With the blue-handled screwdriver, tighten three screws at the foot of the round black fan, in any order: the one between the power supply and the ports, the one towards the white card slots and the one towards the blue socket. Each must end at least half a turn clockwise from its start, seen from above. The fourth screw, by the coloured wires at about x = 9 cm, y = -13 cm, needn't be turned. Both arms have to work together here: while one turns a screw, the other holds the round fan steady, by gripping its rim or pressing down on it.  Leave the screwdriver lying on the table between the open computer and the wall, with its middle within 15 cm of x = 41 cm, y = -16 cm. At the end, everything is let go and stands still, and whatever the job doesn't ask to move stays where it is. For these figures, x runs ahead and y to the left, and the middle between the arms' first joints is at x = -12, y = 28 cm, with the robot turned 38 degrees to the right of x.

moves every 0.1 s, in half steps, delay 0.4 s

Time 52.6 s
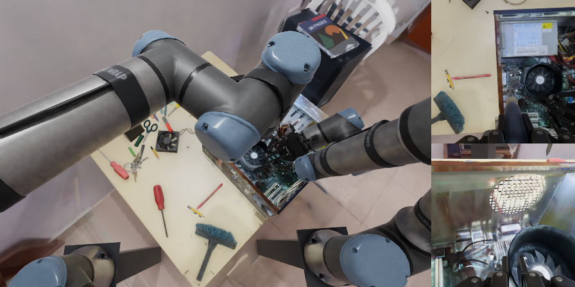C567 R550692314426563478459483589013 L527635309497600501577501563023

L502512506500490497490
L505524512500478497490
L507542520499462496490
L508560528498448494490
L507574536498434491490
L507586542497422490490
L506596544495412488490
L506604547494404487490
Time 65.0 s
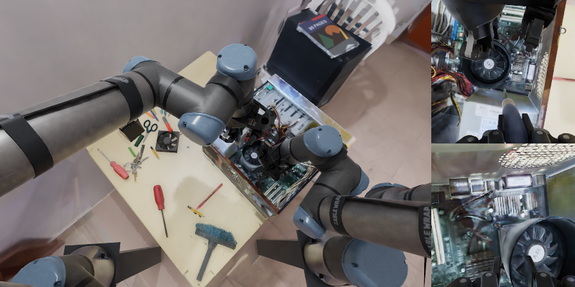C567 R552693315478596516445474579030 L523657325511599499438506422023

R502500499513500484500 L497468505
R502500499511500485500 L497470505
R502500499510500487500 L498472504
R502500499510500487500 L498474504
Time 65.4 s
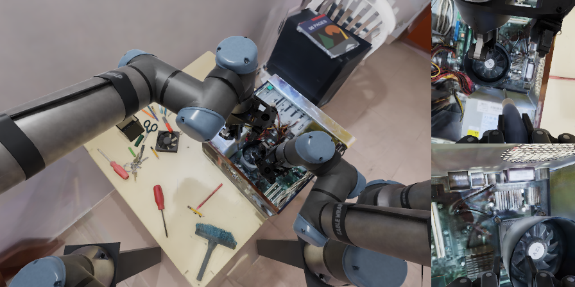C567 R552693316485597521443474578030 L523653325511599499438506422023

R502500499508500488500 L498476504
R503500500508500488500 L498478504
R503500500508500488500 L498480504
R503500500508500488500 L498480504503500497490
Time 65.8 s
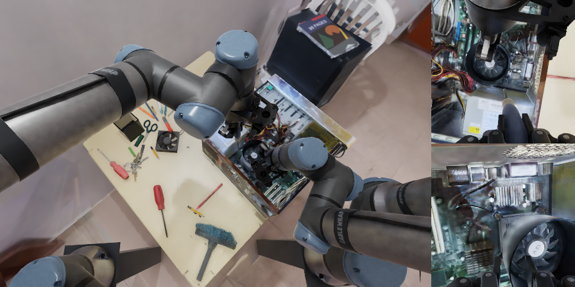C567 R552693316492596526441474577030 L522650325511599499438506422023

R502500499507500489500 L498482504
R502500499508500491500 L498482504
R500500500506500492500 L498484504
R500500500506500492500 L500486503
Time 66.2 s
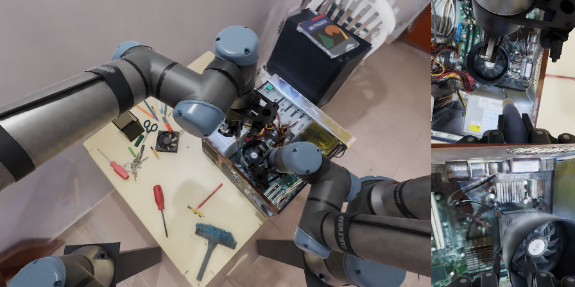C567 R552693316497596529440474576030 L522648325511599499438506422023

R502500499506500492500 L500486503
R502500499505500493500 L500486503
R502500499507500489500 L501486504
R502500499510500487500 L501486504
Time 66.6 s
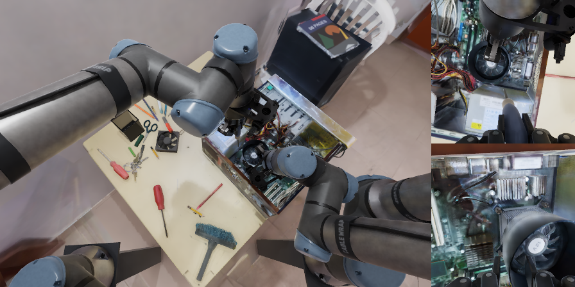C567 R552693316501595532439475575030 L522646326512599500438507422023

R502500499513500484500 L498486504
R500498500514500483500 L498484504
R500498500514500483500 L498484504
R500498500513500484500 L500486503
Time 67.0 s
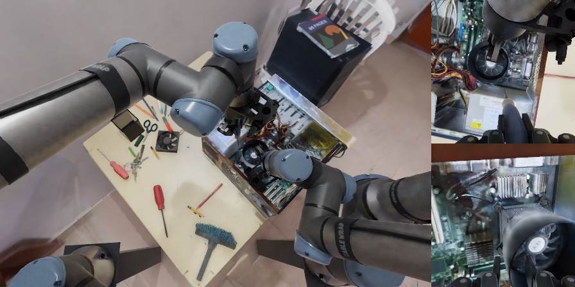C567 R552693316504594535438475574030 L522646325512599500438507422023

R501498502516500476500 L501488504
R501498502524500466500 L501490504
R501500502521500472470 L501492504
R501500502516498479470 L501492504
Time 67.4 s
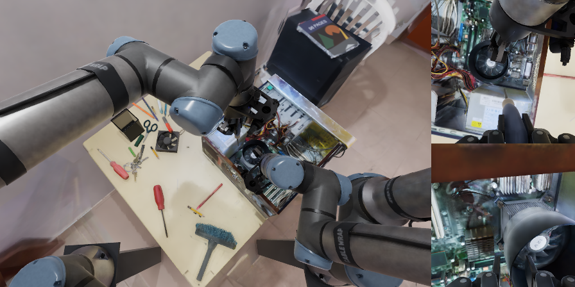C567 R553693316511591540436476573030 L522645325512599500438507422023

R500498500510498487470 L500494503
R500500500505498493490
R500500500503500497486
R498498501502500499490
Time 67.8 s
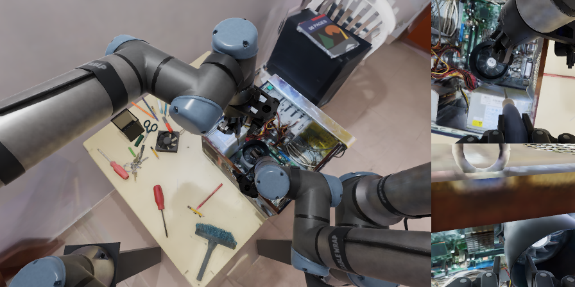C567 R553693316521586547434477571030 L522644326512599500438507422023

R498498501500500500490
R498498501500500500490
hold
hold
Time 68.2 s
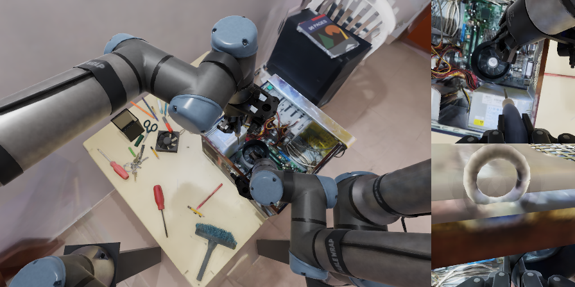C567 R553693316524584549433478570010 L522643326512599500438508422023

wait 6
L507500502
L528496508498500504490
L556494516498500507490
L590488523498500513490
L623488527496500517490
L651492523496500520490
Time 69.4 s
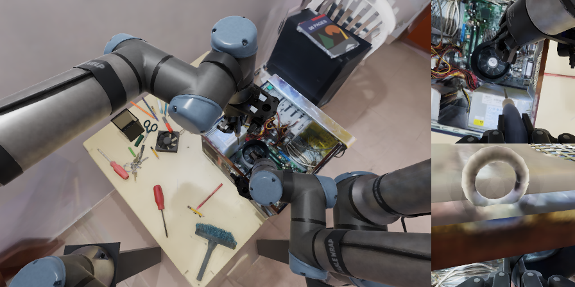C567 R553693316524584549432478570010 L522643326512599500438508422023

L672496516495500522490
L680504504497500524490
L678510493497502524490
L663516482498502523490
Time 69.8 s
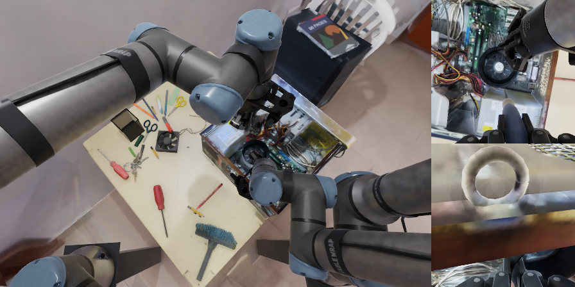C567 R553693316524584549432478570010 L531642328508600499438504422023

L639518478500502518490
L605516478502500514490
L568512484501500510490
L539506490
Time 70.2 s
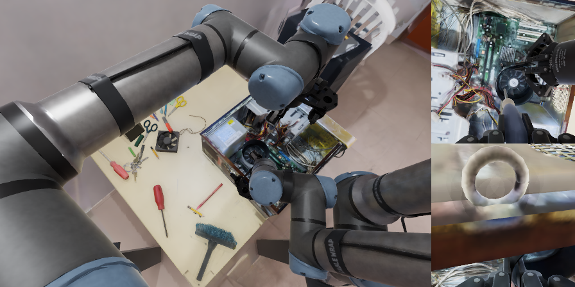C567 R553693316524584549432478570010 L552642330499600497437497422023

L520502493
L510500497
L504500499
hold
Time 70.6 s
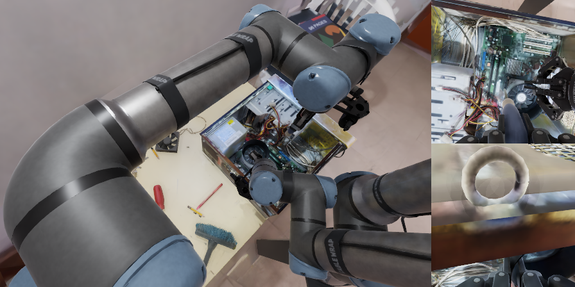C567 R553693316524584549432478570010 L566644327492600497437493422023

hold
hold
hold
hold
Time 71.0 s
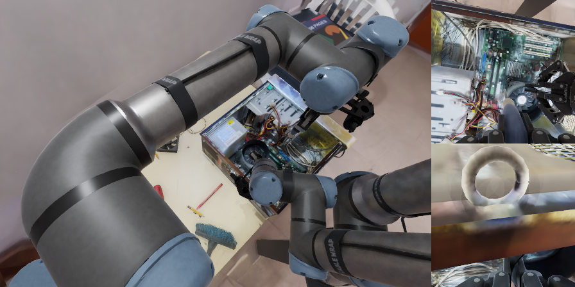C567 R553693316524584549432478570010 L567645327491600497438492422023

L493562501498500501490
L473674497494500505490
L460732490491498508490
L461706491491498508490
L468648490494500505490
L479584491
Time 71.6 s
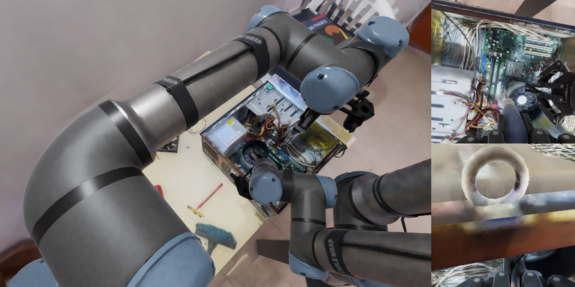C567 R553693316524584549432478570010 L567646327491600497438492422023

L489542496
L493520498
L497510500
L497504500
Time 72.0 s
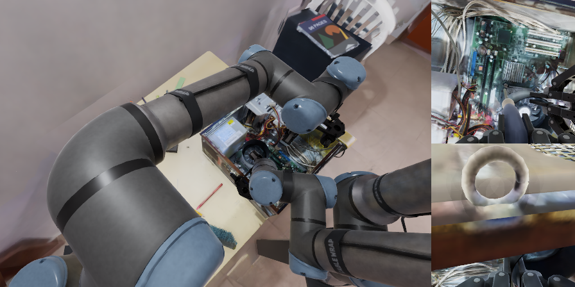C567 R553693316524584549432478570010 L563670326488599494438487422023

hold
hold
hold
hold
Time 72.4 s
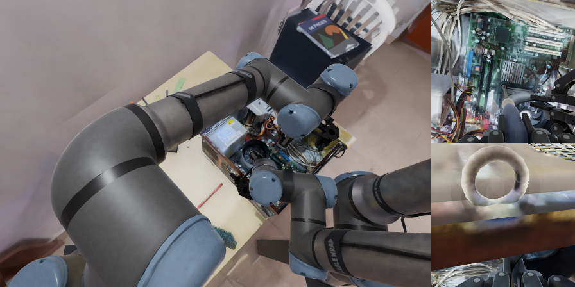C567 R553693316524584549432478570010 L562674326487599493438487423023

hold
hold
hold
hold
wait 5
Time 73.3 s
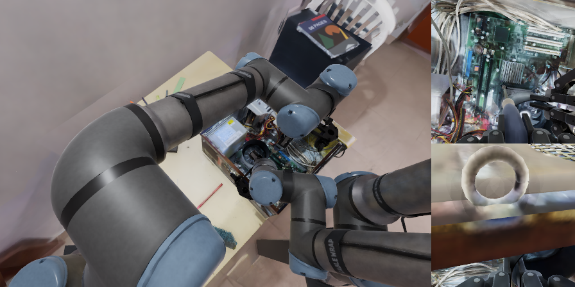C567 R553693316524584549432478570010 L562674326487599493438487423023

hold
L500504500
L502506499
L502508499
L500510497
L500512497
L499512496
L499510496
L500508497
L499506498
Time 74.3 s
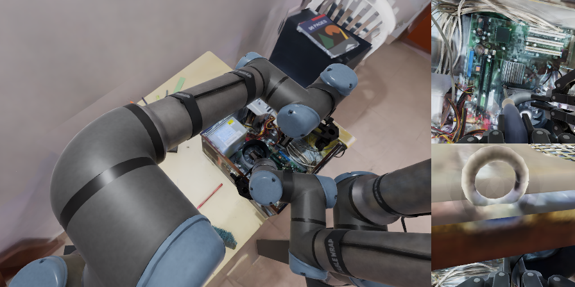C567 R553693316524584549432478570010 L563674326488599494438487423023

L499506498
L499506498
L499504498
hold
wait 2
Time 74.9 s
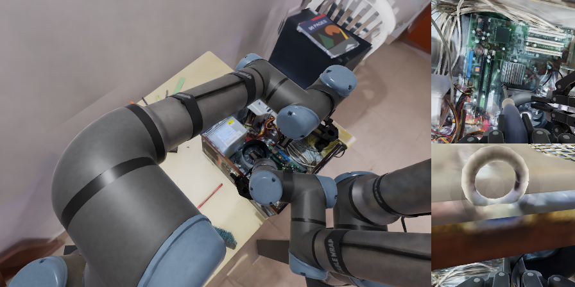C567 R553693316524584549432478570010 L563675325487599494438487423023

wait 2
L500500500
L500502500
L500504500
L500506500
L500506500
L500508500
L500506500
L500504500
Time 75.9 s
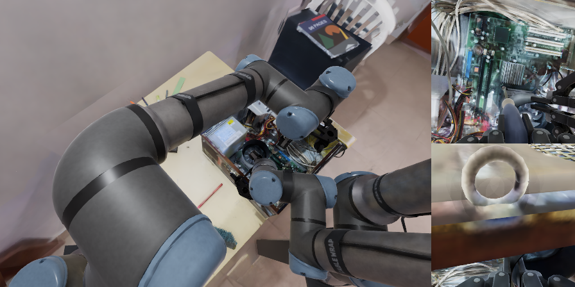C567 R553693316524584549432478570010 L562675325487599493438487423023

L499504498
L499504498
hold
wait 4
L499504498
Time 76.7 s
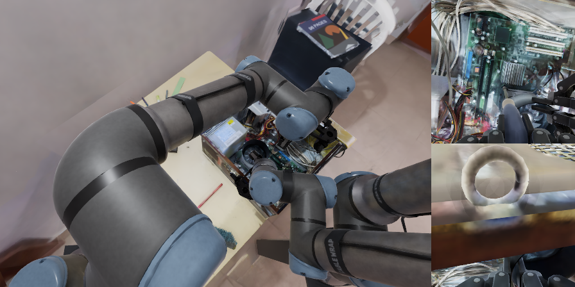C567 R553693316524584549432478570010 L562676325488599494438487423023

L497506497
L497506497
L496504498497514500490
L496504498494530500490
L496504498492572497490
L494504500488608495490
L496504501485638495490
L496504501484656493490
L497504503484666493490
L497504503482670492490
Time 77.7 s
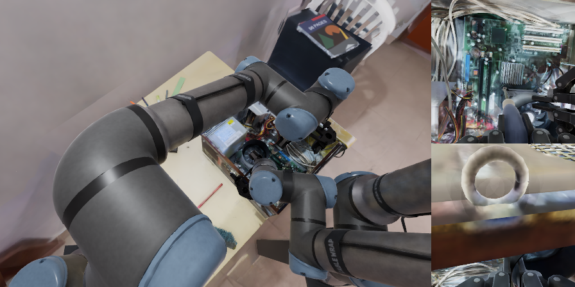C567 R553693316524584549432478570010 L562676325488599494428487432023

L498504501481672493490
L498504501481674493490
L498504501481676493490
L500504500481678493490
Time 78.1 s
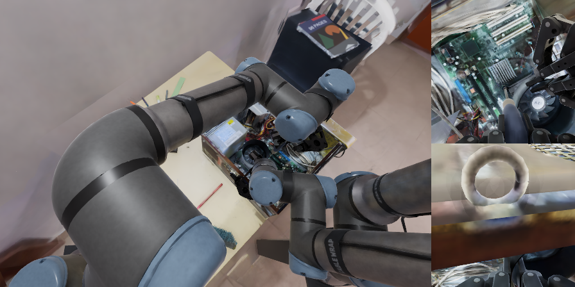C567 R553693316524584549432478570010 L562676326487599495402487487023

L500504500481678493490
L500504500479680494490
L500504500479682494490
L502504499479684494490
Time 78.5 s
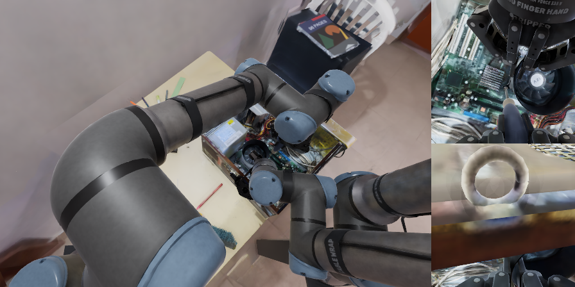C567 R553693316524584549432478570010 L562676326488599497417492554023

L502504499479684494490
L502504499478686495490
L500504497478688495490
L500506497478690495490
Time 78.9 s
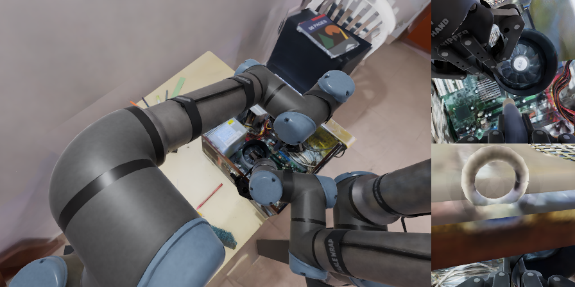C567 R553693316524584549432478570010 L563676326489599497472499596023

L500504497478692495490
L499504496479692494490
L499504496479694494490
L499504496479696494490
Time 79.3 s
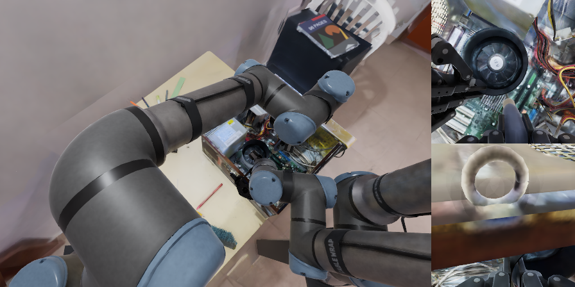C567 R553693316524584549432478570010 L563676326489599497541507591023

L499504496483656496490
L497504497487614498490
L497504497492576499490
L497504497494542500490
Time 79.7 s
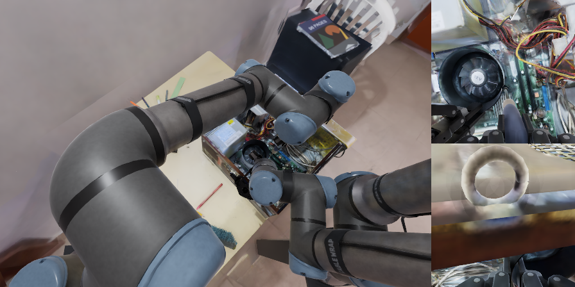C567 R553693316524584549432478570010 L563676326489599497590511542023

L496504498497520500490
L496504498498510501490
L496504498
L496504498
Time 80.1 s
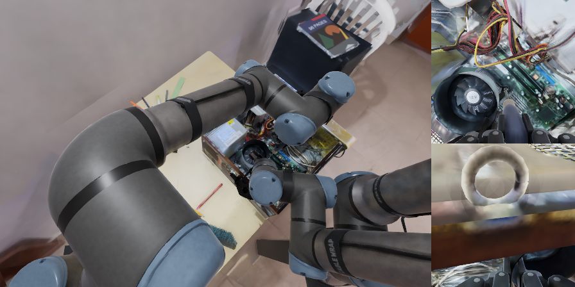C567 R553693316524584549432478570010 L564676326490599497599510491023

L496504498
L496504498
L496504498
L496504498
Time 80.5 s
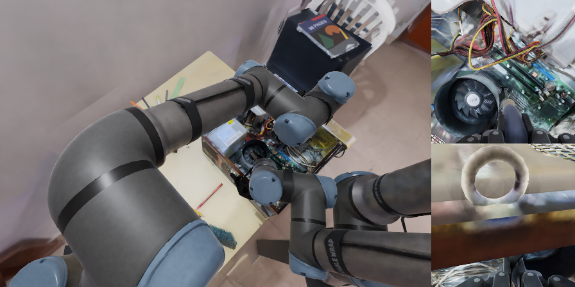C567 R553693316524584549432478570010 L564676326490599497598510484023

L496504498
L501486502
L516434510
L531364515501500502490
L544288520
L543238513504500499490
L531280508
L519288497
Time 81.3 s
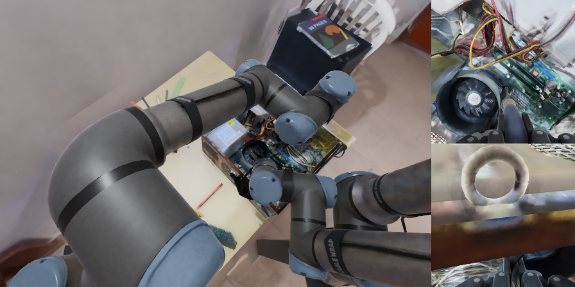C567 R553693316524584549432478570010 L564674326489599497598510484023

L509332492
L505380493
L500420494
L500454497
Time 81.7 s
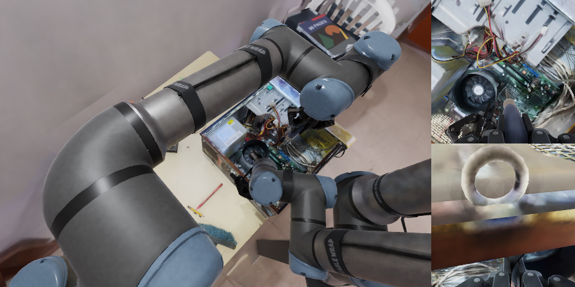C567 R553693316524584549432478570010 L569649328489599498598510484023

L499474498
L500484500
L500490500
L500492500
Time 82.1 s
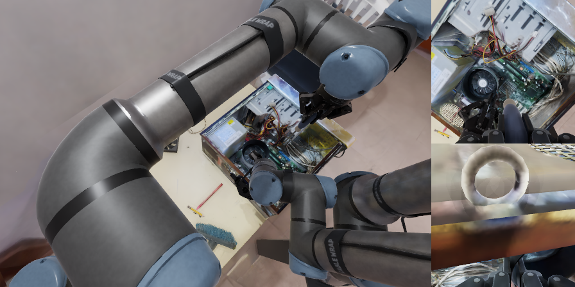C567 R553693316524584549432478570010 L570633327489599499598510484023

L500496500
hold
hold
hold
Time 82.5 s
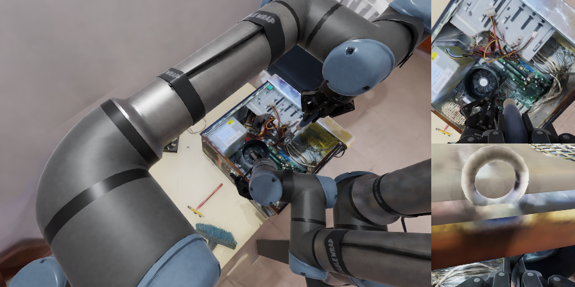C567 R553693316524584549432478570010 L570631327489599499598510484023

hold
L490504522502496499490
L455506580503486497490
L402508665503472495490
L333510754503456492490
L351510722502462493490
L382508667500472494490
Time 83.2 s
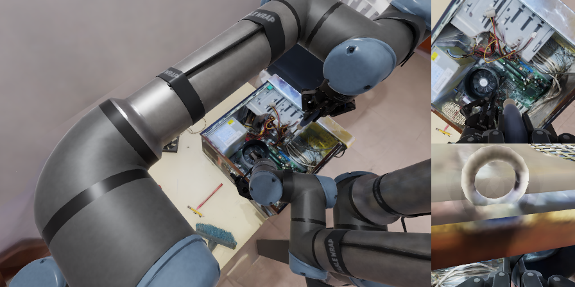C567 R553693316524584549432478570010 L570631327490599499598510484023

L338514699502464493490
L275514742503454492490
L301512710505460493490
L343512658502470496490
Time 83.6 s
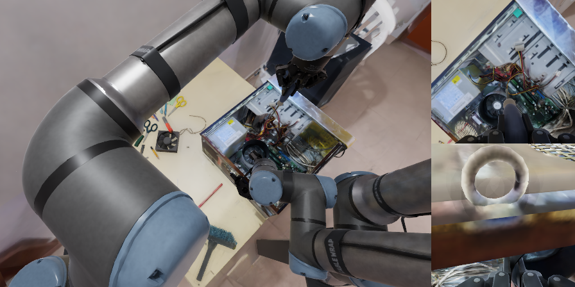C567 R553693316524584549432478570010 L555631351493600500600507498023

L305514669503464495490
L266514682503460495490
L297512653503466495490
L284512648503464495490
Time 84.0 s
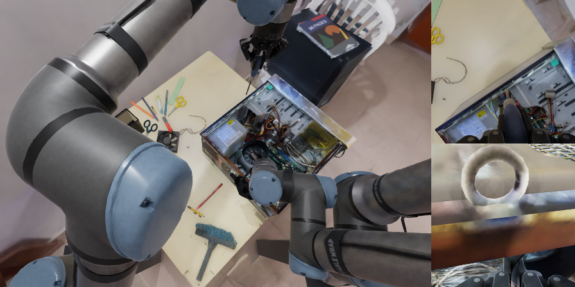C567 R553693316524584549432478570010 L534632375496600500599504514023

L324510614505472496490
L373508579503480497490
L418508549502488499490
L454508526500494500490
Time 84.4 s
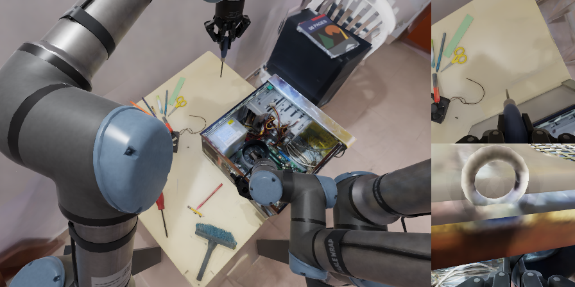C567 R553693316524584549432478570010 L511633395497600501596502529023

L476508512
L490506506
L494506502
L497506503
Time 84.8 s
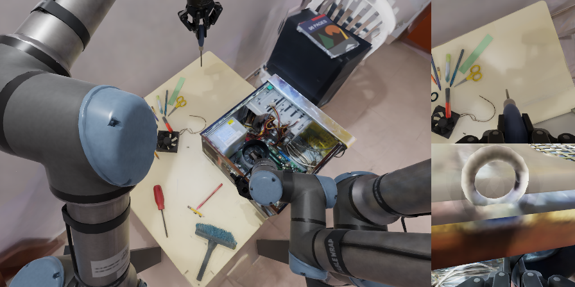C567 R553693316524584549432478570010 L494633406499600503593500538023

hold
hold
hold
hold
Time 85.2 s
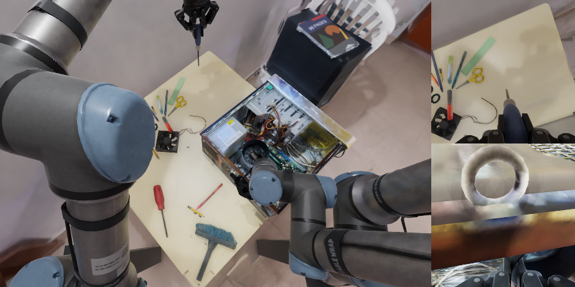C567 R553693316524584549432478570010 L492634407498600502592500538023

hold
hold
L501506502500496500490
L500530506504488505490
